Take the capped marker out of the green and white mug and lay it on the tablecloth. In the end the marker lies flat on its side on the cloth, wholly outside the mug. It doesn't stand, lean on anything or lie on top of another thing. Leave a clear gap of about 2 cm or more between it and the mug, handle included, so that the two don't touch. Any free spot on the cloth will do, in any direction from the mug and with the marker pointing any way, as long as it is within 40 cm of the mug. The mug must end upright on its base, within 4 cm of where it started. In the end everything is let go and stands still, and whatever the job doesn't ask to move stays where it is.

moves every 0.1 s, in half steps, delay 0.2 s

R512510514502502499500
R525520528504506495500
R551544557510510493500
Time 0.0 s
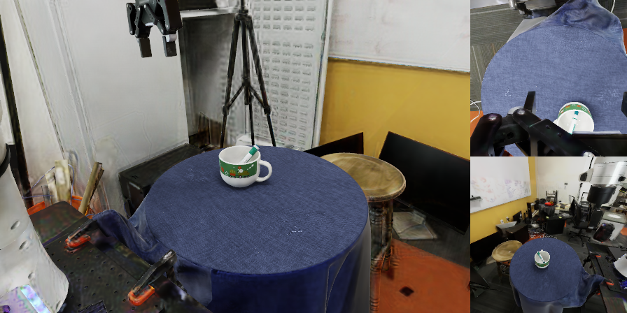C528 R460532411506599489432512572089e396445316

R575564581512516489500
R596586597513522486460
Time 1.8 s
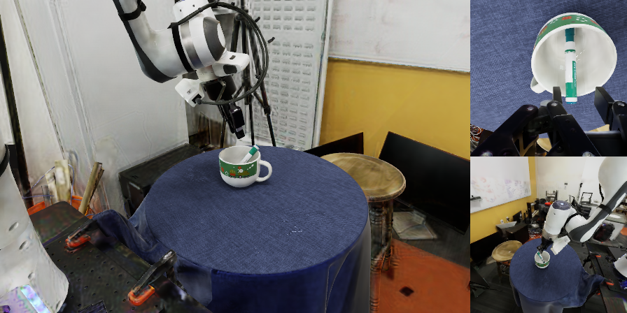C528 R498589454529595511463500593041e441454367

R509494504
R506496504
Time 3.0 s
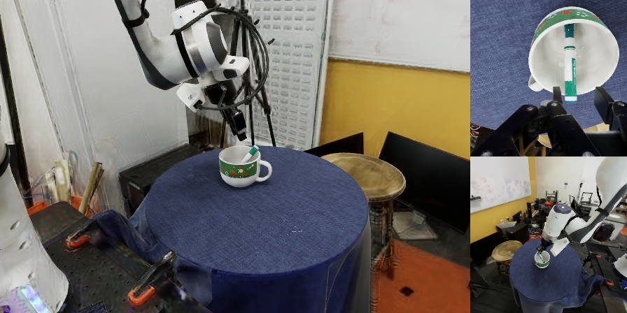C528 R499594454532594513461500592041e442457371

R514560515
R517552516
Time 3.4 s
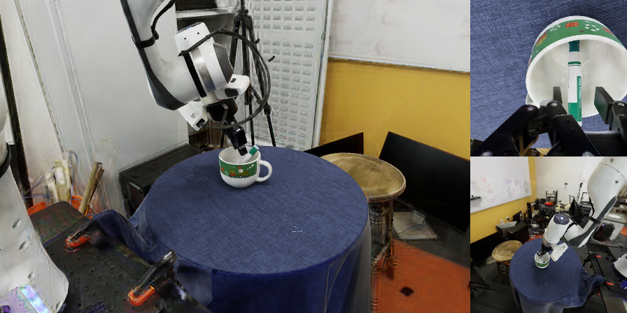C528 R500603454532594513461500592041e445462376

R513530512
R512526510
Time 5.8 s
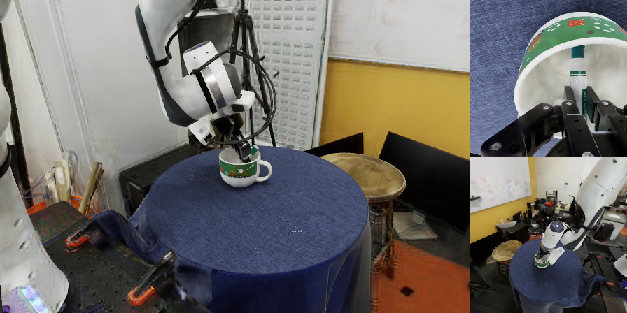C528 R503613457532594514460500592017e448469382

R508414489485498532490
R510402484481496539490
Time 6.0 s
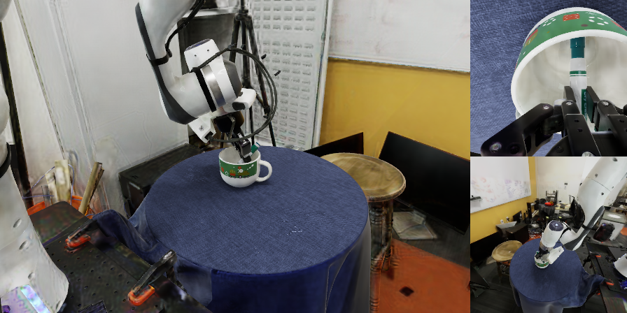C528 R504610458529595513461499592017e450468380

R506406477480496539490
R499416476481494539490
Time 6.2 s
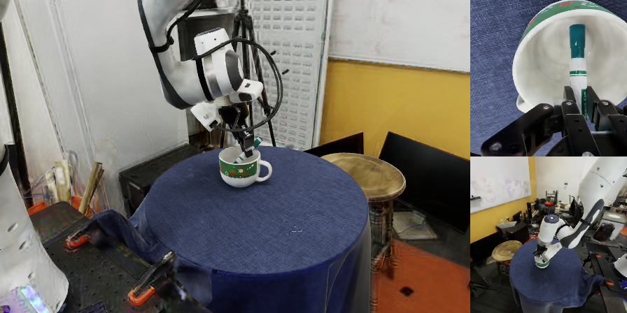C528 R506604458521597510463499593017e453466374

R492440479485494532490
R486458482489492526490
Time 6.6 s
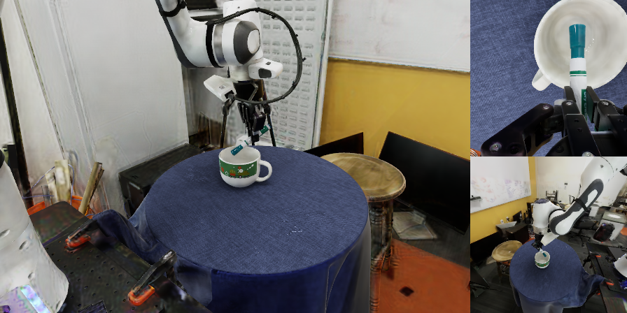C528 R509593456507600503463500593017e455463368

R478492493496494511490
R478494493496494511490
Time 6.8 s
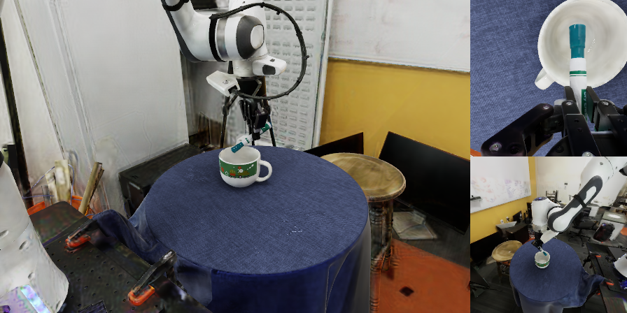C528 R509593455506600502462500593017e456463368

R478494493498496510490
R479494495498496510490
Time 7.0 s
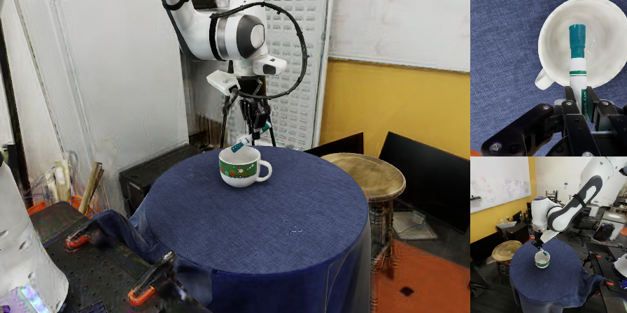C528 R509592455505600502462500593017e456463368

R486492494499496507490
R491492496
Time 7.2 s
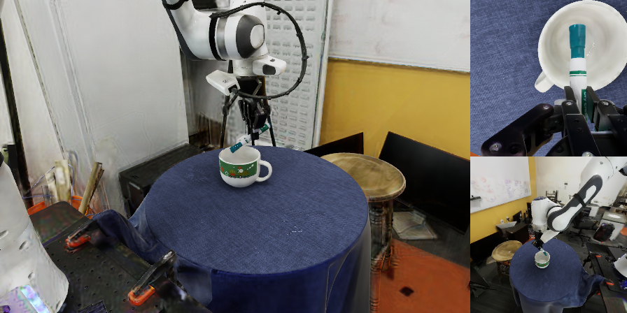C528 R508593455504600501461500592017e456463367

R495494496
R498494496
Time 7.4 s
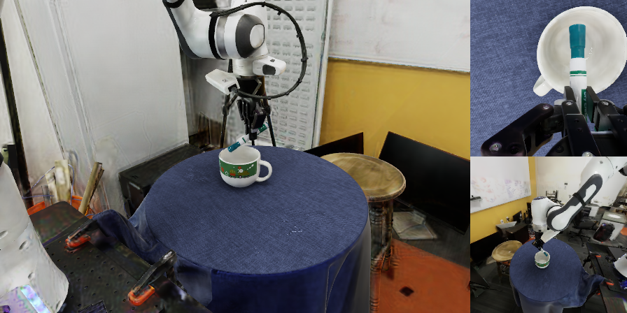C528 R507592455501600501460499592017e456463367

R499496498
R499496498
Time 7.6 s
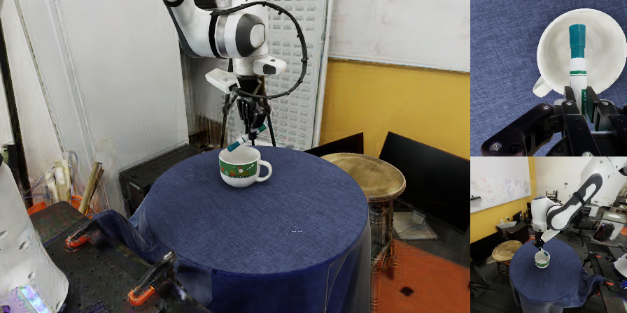C528 R507592455501600501460499592017e456463367

hold
hold
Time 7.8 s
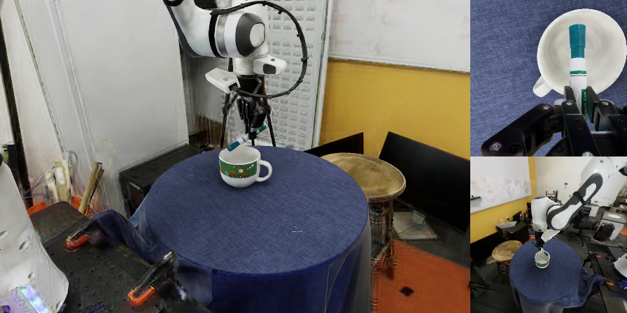C528 R507592455501600501460499592017e456463367

hold
hold
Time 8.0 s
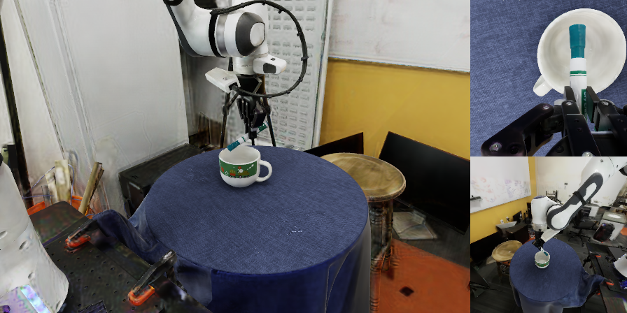C528 R507591455501600501460499592017e456463367

hold
R505502479498500501490
R512500462496500505490
R527500426493500513490
R540500397492500520490
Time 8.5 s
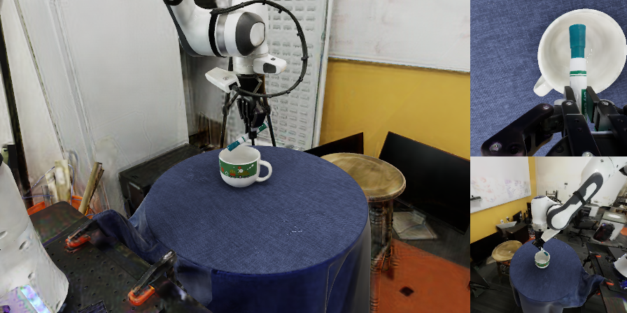C528 R507592453500600500460500592017e456463366

R549508376490500525490
R550516369489500530490
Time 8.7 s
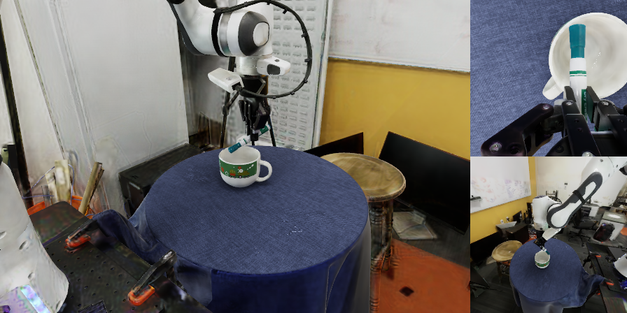C528 R509592447496600498460500592017e457462364

R546538378488500533490
R545556390487500536490
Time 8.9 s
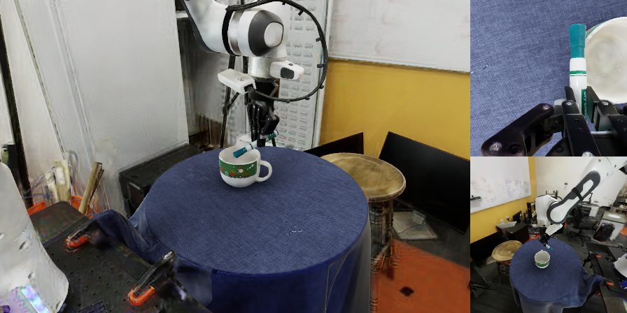C528 R513592436488599494461500592017e459462361

R543588417488498533490
R541618439489500532490
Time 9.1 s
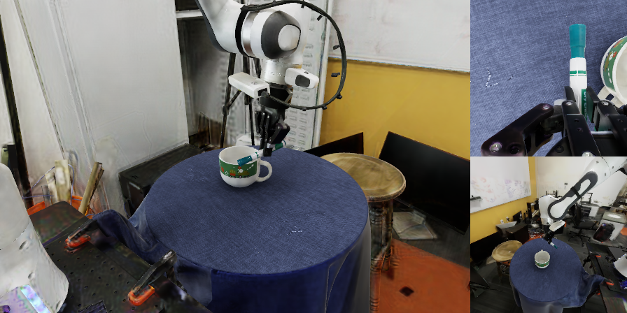C528 R515594425480597490461501592017e462463358

R533636468492500524490
R527642486494500519490
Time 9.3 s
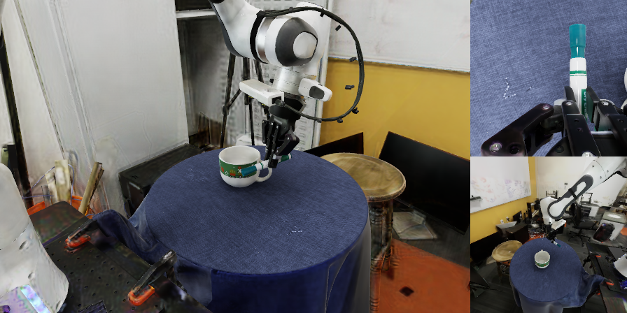C528 R518599418472595487460501592017e467467358

R522626500496500511490
R523606506
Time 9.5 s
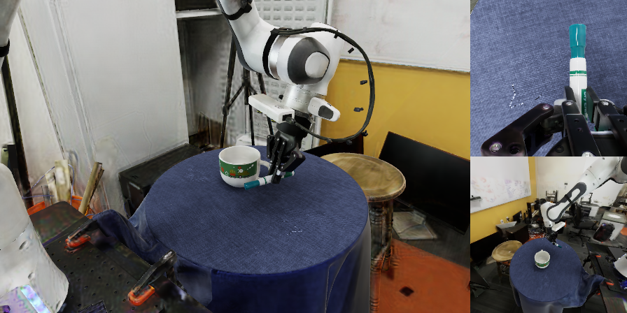C528 R518606416467594486461500592017e471472358

R524582508
R527566509
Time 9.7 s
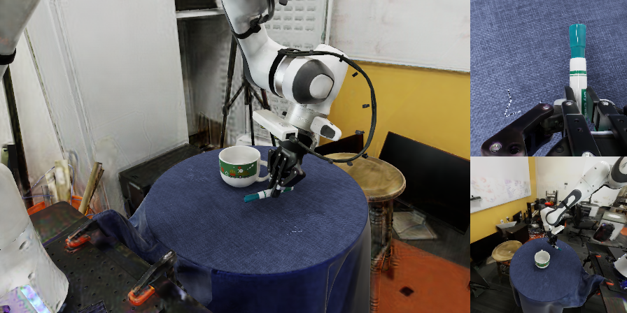C528 R518615415463592486461499592017e475478360

R527554509499498494490
R528548506498496492490
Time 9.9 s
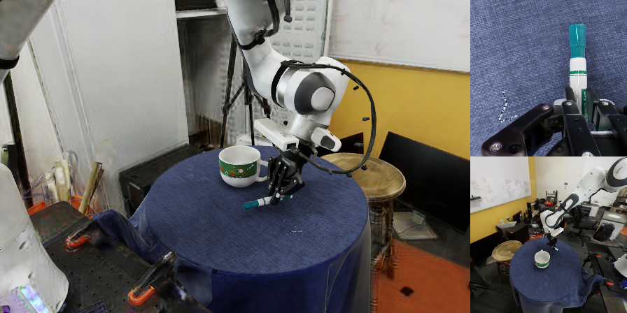C528 R518620415461591486461498592017e477482361

R527540504498496492490
R526534503498496492490
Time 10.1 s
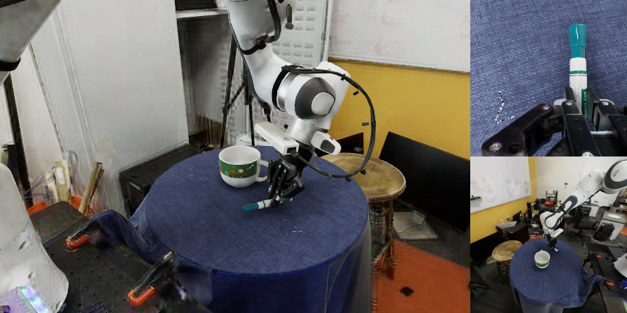C528 R518622416461591486462498592017e478483361

R526530503498498492490
R525528501498498492490
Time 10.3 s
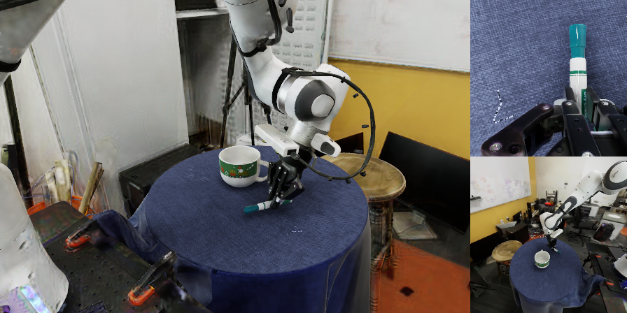C528 R518623416461591486461498592017e478484362

R525528501498498492490
R525528501498498492490
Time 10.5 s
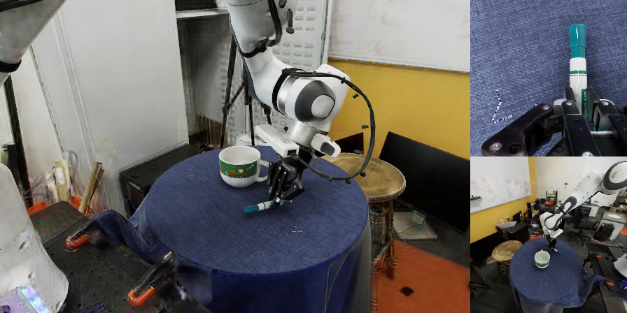C528 R518623416461591486461498592017e478484362

R521526501499498494490
R513518503
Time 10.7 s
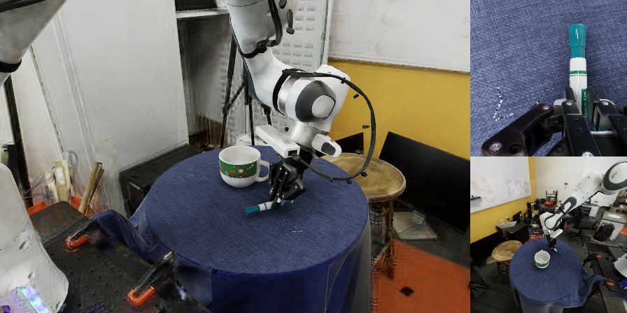C528 R519624416463592485461499592017e479485362

R507510501
hold
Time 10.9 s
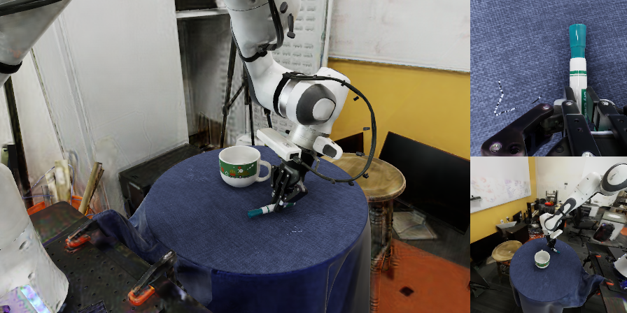C528 R521626416464592485460499592017e479486363

hold
hold
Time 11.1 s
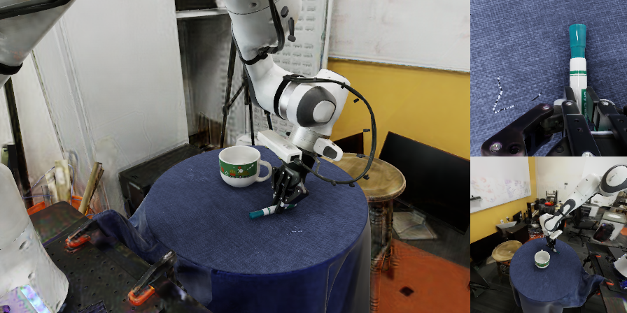C528 R521626416464592485460499592017e479487363

hold
hold
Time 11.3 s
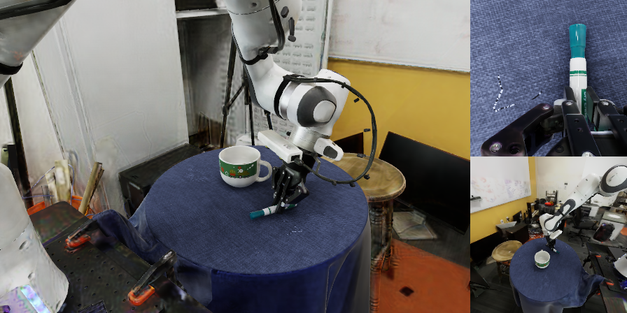C528 R521626416464592485460499592017e479487363

R497498499498500501530
R497498499498500501530
R497498499498500501529
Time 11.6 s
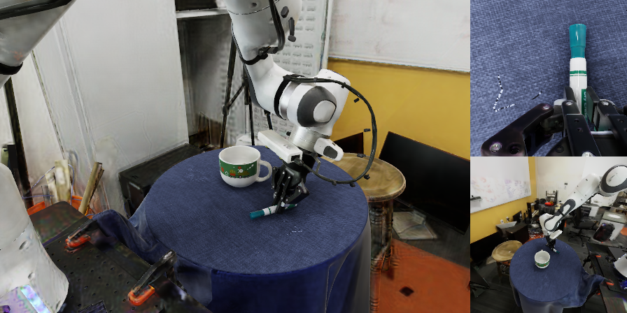C528 R521626416464592485460499592017e479487363

R497496499498502501519
R503482501498502501510
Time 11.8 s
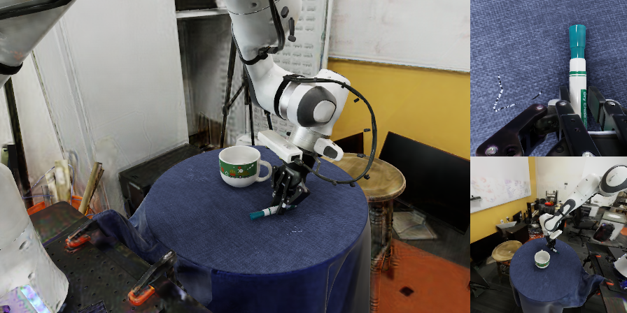C528 R521626416464592485460499592031e479487363

R508468503
R514438506
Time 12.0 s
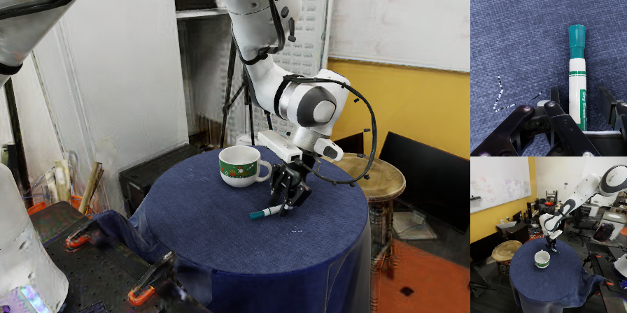C528 R521626416464592485460500592046e479487363

R517410507
R515384508
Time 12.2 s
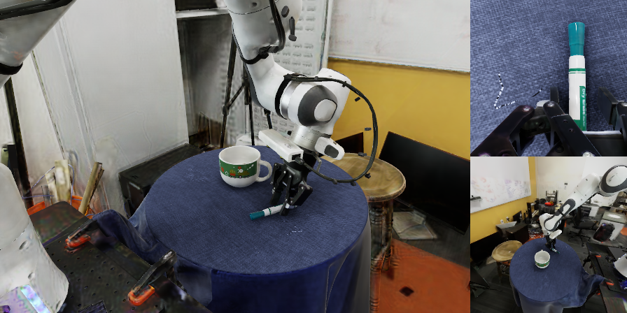C528 R523625416465592485460500592046e479486363

R509366509
R500378509
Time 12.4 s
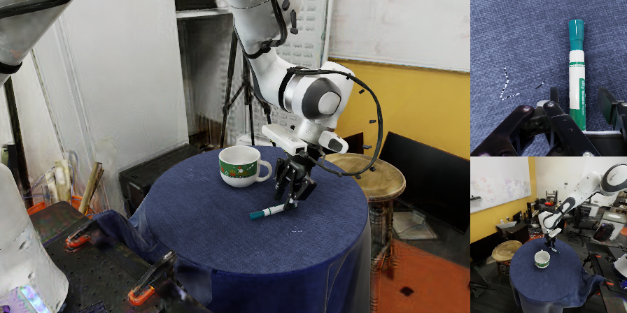C528 R526619417466593484460501592046e478484363

R492398506
R486434503503500505500
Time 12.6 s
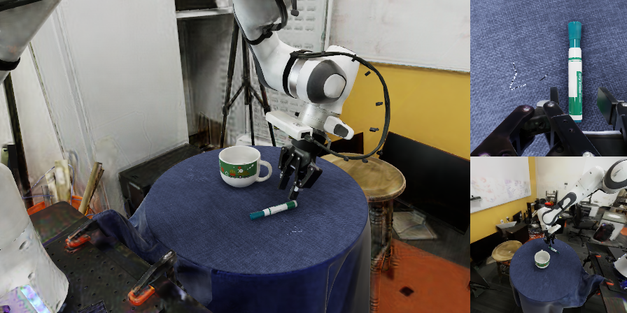C528 R528610417466593483460502592046e476481362

R481464503503500505500
R479482502504500507500
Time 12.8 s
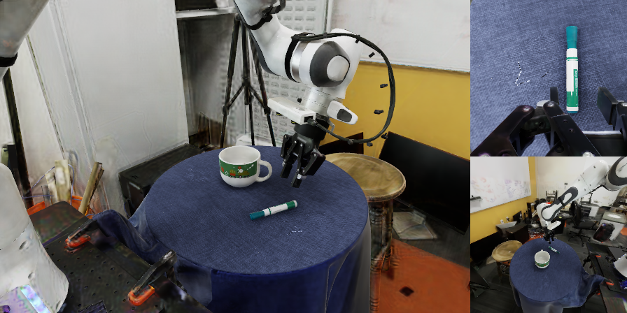C528 R529604418467593483460502592046e475478362

R478488500504500507500
R478488500504500507500
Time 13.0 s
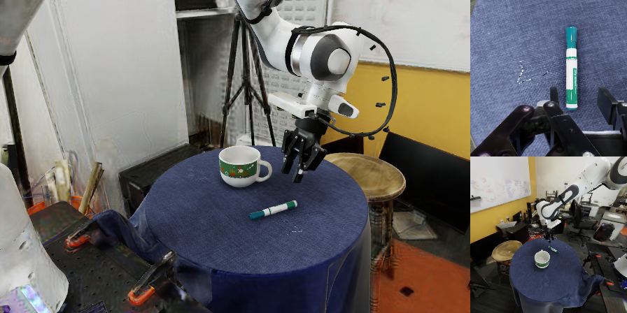C528 R529603418467593483460502592046e474478361

R478488500504500507500
R480488501504500507500
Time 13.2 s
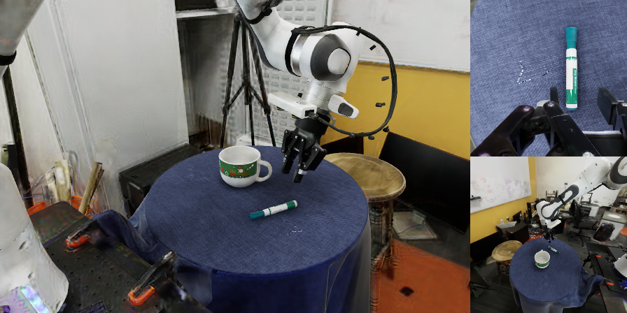C528 R528603418467593483460502592046e474478361

R486488498
R491490496
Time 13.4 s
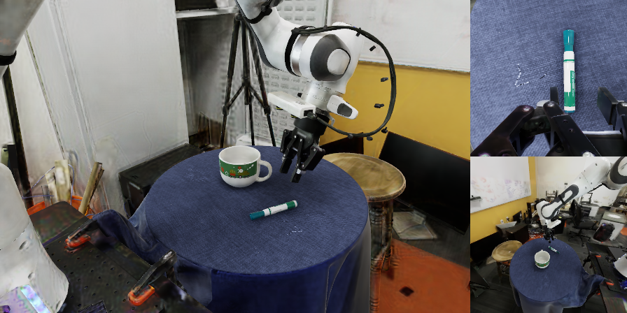C528 R527603418465592484461501592046e474477361

R497492495
R500496496
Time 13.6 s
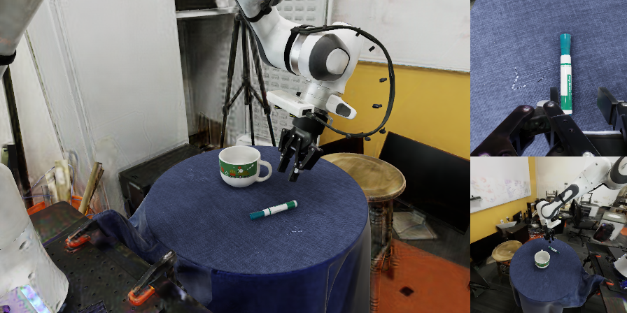C528 R526602419464592485461500592046e474477361

hold
hold
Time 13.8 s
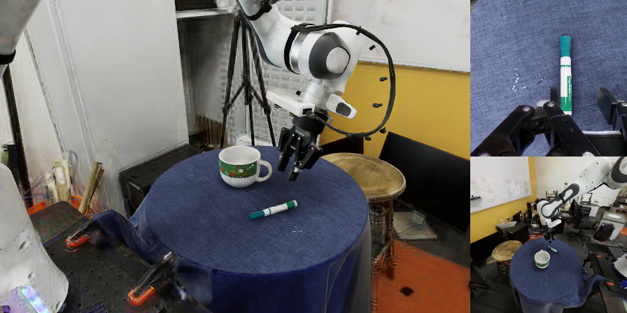C528 R526602418464592485460500592046e474476361

hold
hold
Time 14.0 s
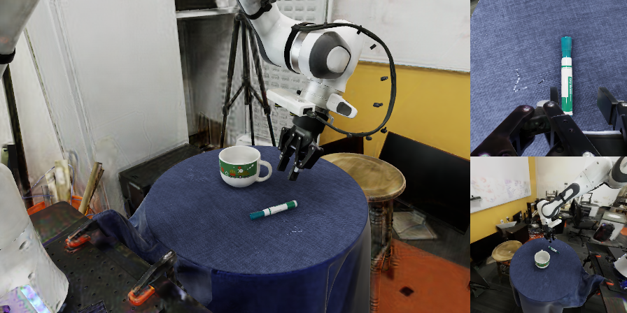C528 R526602418464592485460499592046e473476360

hold
hold
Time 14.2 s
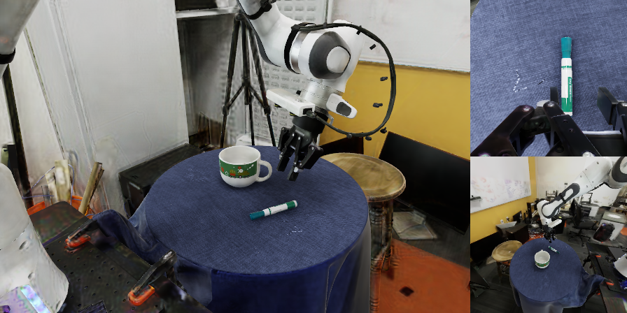C528 R526602418464592485460499592046e473476360

hold
hold
